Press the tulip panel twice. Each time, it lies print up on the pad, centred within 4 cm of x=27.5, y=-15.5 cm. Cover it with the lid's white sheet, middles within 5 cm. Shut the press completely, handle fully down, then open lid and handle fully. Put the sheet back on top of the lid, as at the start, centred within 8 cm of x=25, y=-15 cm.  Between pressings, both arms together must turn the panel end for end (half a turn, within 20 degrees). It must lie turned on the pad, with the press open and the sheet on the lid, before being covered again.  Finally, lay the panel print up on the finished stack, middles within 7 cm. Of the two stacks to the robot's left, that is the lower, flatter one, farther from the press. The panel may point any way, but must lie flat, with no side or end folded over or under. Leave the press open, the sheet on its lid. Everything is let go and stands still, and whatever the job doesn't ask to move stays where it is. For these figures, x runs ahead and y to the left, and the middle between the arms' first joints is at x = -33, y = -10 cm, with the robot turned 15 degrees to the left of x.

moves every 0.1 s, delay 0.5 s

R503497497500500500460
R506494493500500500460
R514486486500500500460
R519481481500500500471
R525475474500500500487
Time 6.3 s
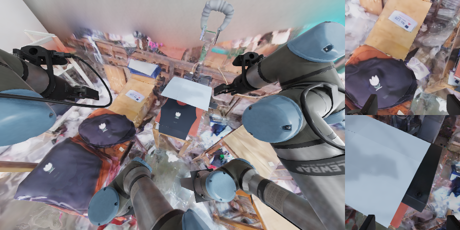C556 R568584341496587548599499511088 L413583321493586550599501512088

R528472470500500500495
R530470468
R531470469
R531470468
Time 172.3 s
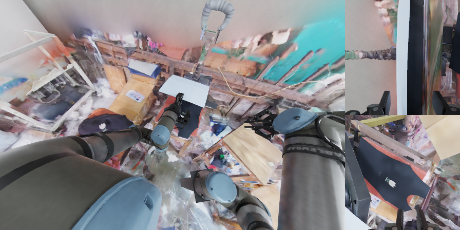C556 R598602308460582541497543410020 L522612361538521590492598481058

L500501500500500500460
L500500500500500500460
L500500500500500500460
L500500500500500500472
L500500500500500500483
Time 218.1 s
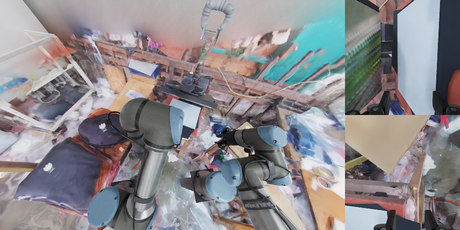C556 R581649304486595527462520410040 L515669345534534588488594468058

R491505522
R486509533
R481513540500499499500
R477519546
R472524548
R468530548
R464535546
R463539542499499500500
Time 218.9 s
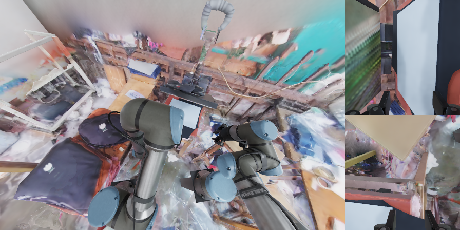C556 R577651313486595528463521410040 L515669345534534588488594468058

R463540536
R465540529
R469537522
R474533516
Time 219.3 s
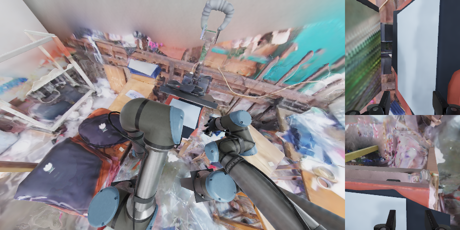C556 R566660330487595527463521409040 L515669345534534588488594468058

R481525511
R488516506
R495507503
R498502501
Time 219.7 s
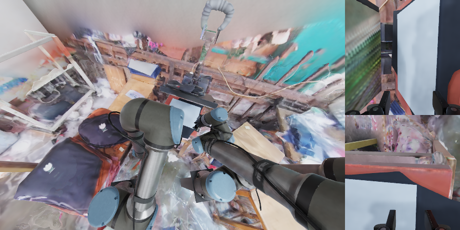C556 R553675343486595527464520409040 L515669345534534588488594468058

hold
hold
hold
hold
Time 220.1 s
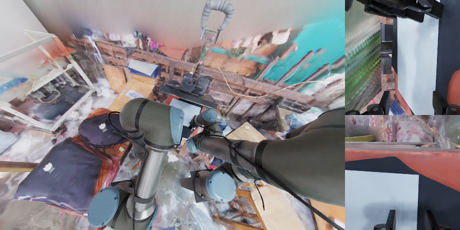C556 R546684347486595527464520409040 L515669345534534588488594468058

R500501500501499500488 L500500500500500500482
R500501500501499500488 L500500500500500500482
R500503499500499499489 L500500500500500500483
R500503499
R500503499
R500502500
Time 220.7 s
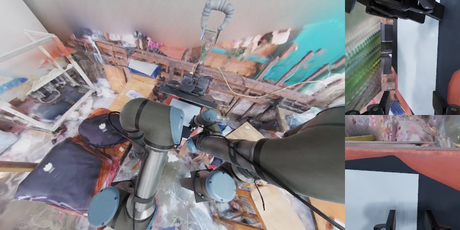C556 R546684347486595527464520409039 L515669345534534588488594468058

R500503499
R500504499
R500500500
R500500500
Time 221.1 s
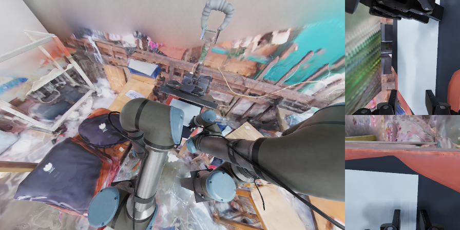C556 R546685347487596527465521409028 L515669345534534588488594468040

R500498500
hold
hold
R500500500500500500472
